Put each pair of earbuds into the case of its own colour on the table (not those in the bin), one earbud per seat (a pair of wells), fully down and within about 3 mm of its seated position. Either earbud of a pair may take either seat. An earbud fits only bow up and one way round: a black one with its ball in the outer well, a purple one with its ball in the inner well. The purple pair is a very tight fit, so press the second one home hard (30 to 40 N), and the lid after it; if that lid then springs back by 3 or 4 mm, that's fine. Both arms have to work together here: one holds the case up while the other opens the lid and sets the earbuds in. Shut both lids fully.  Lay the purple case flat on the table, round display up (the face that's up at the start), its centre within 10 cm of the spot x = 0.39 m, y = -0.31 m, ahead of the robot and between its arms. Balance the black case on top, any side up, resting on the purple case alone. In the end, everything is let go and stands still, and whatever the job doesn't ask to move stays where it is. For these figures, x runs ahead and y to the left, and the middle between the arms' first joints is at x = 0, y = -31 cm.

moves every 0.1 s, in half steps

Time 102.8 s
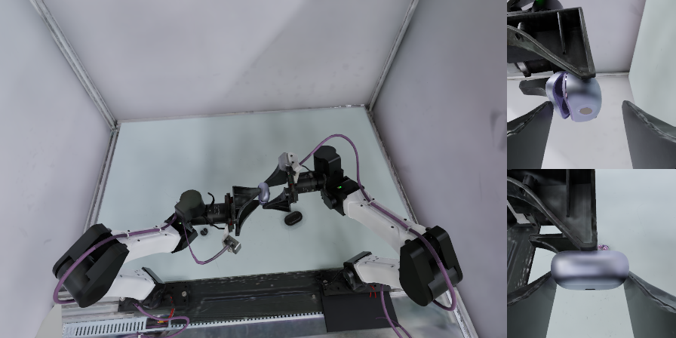C557 R501683348401515492493502600064 L501685347600501508498600502068

R498494500 L498514500494500503500
R498494500 L498514500494500503500
R498494500 L498514500494500503500
R498494500 L502512500494500503500
R498494500 L504510500494500503500
R498494500 L508510501494500503500
R498494500 L510508501494500503500
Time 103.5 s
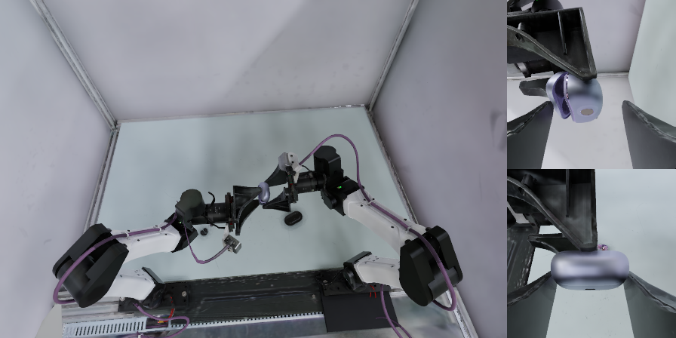C557 R501683349401515493493502600064 L501684347600502508498600502068

R498494500 L512508499
R498494500 L514510499
R498494500 L514510499
R498494500 L512512499
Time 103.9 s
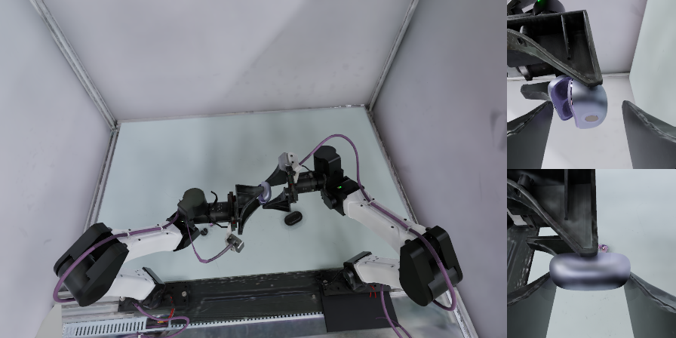C557 R501683349401515493493502600064 L503684348600502508498600502068

R498494500 L512512499
R498494500 L512512499
R498494500 L514510499
R500494500 L514510501
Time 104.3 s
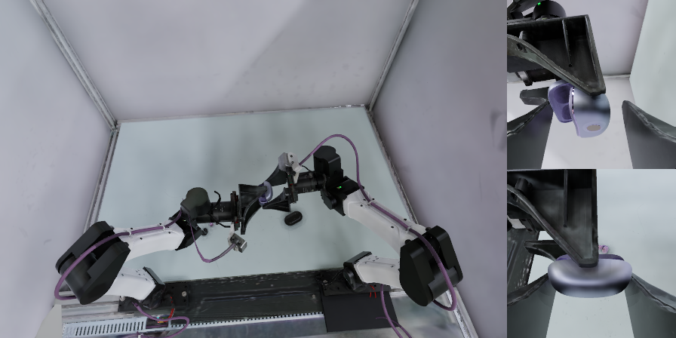C557 R501683348401514492492502600064 L505683347600502507498600502068

R500496502 L508508501
R502496502 L504506502
L500504502
L500502502
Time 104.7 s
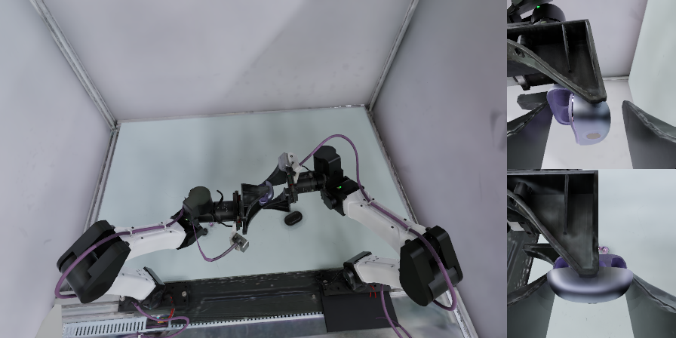C557 R501683348401514492492501600064 L506683347600503507497600501068

L494502502498498500518
L488502501498496500518
L488498501500496498513
L488492501
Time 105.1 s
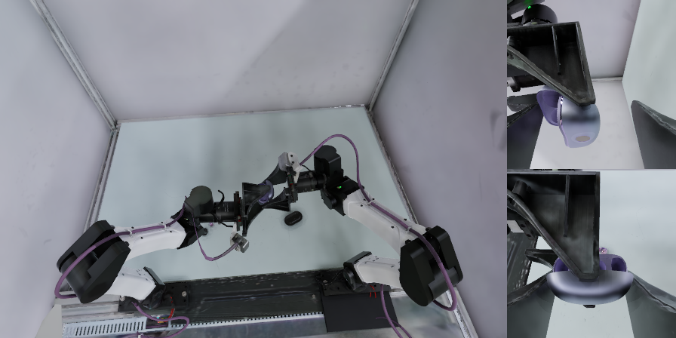C557 R501682348401514492492500600064 L507685347600505506495600498086

L488490501
L488490501
L488490501
L488490501
R500504500 L490492501
R500504500 L492494499
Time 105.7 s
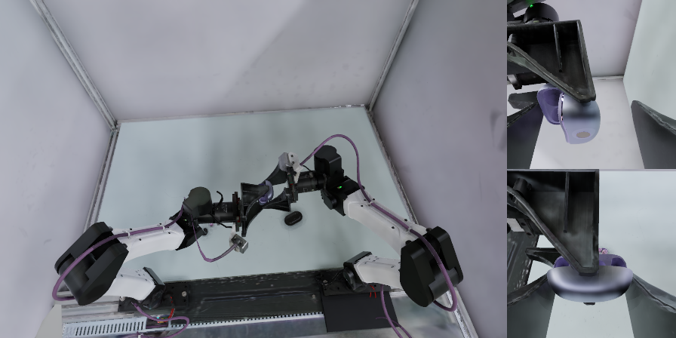C557 R501682348401513491491500600064 L506684347600505507495600499086

R500506502 L496494502
R500504502 L498494502
R500504502 L498494502
R500504502 L500494502
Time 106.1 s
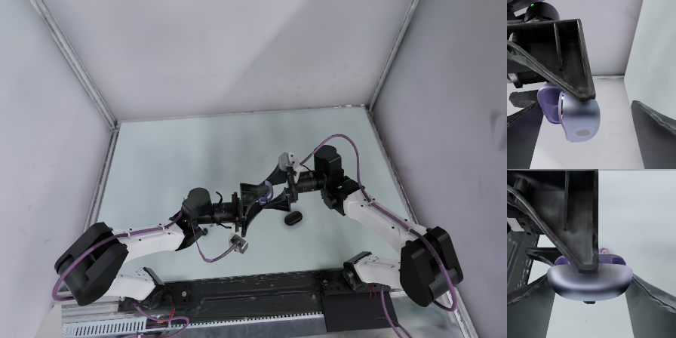C557 R501682348401513491491500600064 L505684347600504508496600499086

R500506502 L500496502
R500506502 L500496502
R500506502 L500496502
R500506502 L500496502
R500506502 L500496502
R500504502 L500496502
R500504502 L500496500
R502504502 L500496500
R500504502 L500496500
R500504502 L502488500
R500504500 L504482500
R500504500 L504482500
R500504500 L504482500
L504482500
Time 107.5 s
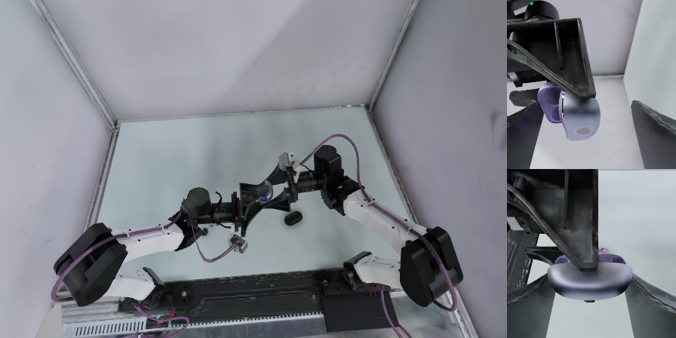C557 R501682348401514492492500600064 L505684347600504508496600499086

R500504502 L504482500
L504482500
L504482500
L504482500
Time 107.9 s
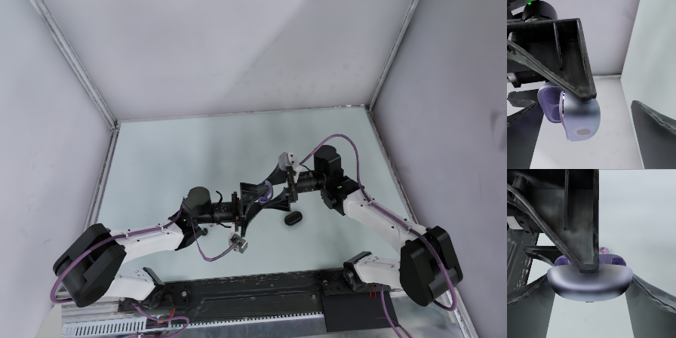C557 R501682348401514492492500600064 L505684347600506508495600497086

L504482500
L502482498504502496500
L502484498
L502488498
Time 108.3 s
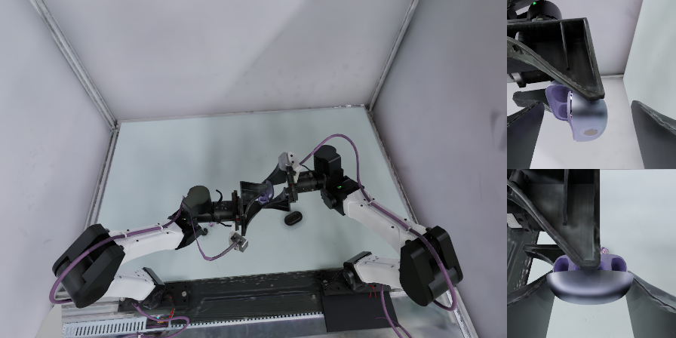C557 R501682348401514492492500600064 L505683347600505508496600498086

L502494498
hold
hold
L476502494500504500500
L453504486498506502500
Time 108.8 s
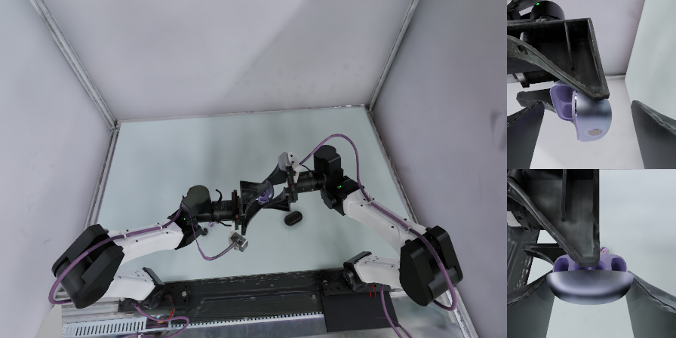C557 R501682348401514492492501600064 L505681347600504508496600499086

L437530481485506509500
L434568477472506520500
L458582476470508522500
R518500522500508500490 L480578480472508520500
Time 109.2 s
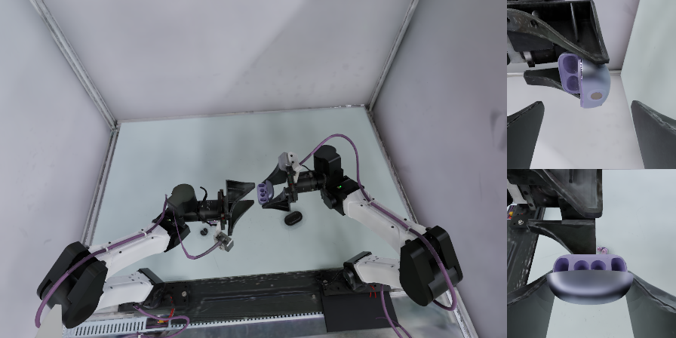C557 R501682348401514492492501600064 L496682347600506508494600494086

R534500545500518500490 L491562481481506514500
R553500565500526500490 L481560482479502516500
R562500571500530500490 L469568483474498520500
R565500567500530500490 L457576482468496523500
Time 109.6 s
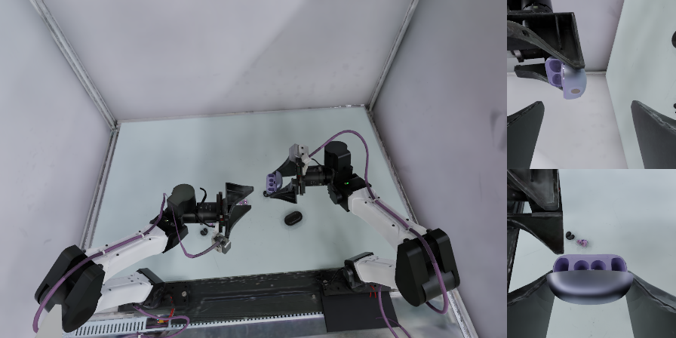C557 R509682358401514506507501600064 L494686346599512508489599487086

R545500544500520500490 L465570483472498522500
R539500535500516500490 L450568478472494528500
R537500533500516500490 L432562470469490534500
R532500527500512500490 L423530490483482533500
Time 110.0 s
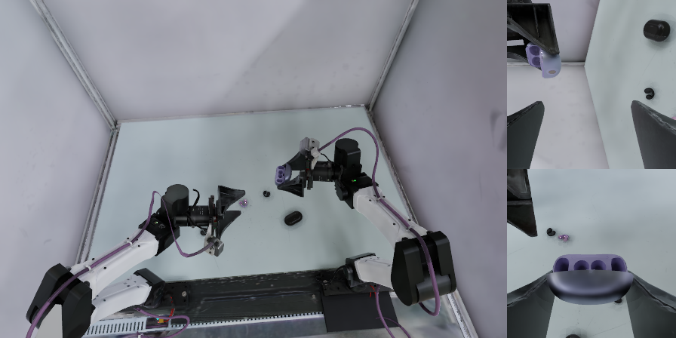C557 R515682365402514517517501599064 L486689344597522512481596477086

R519500516500508500490 L427500510500478528500
R506500502 L450504520504482524500
L461536531499480534463
L469562538493478542463
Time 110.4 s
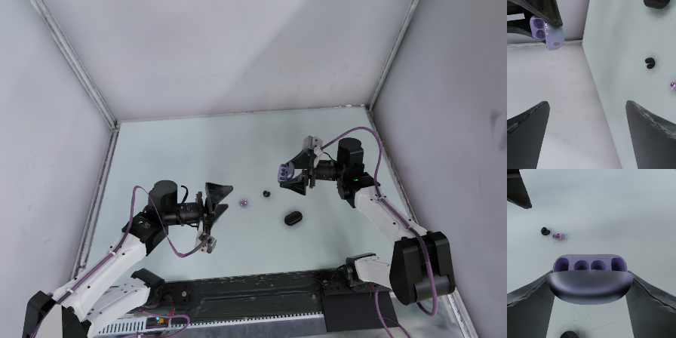C557 R516682366403514519519501598064 L479686348593530523474594479063

L476572542490478549474
L485580541485480555500
L491582533483484559500
L496582528483486559500
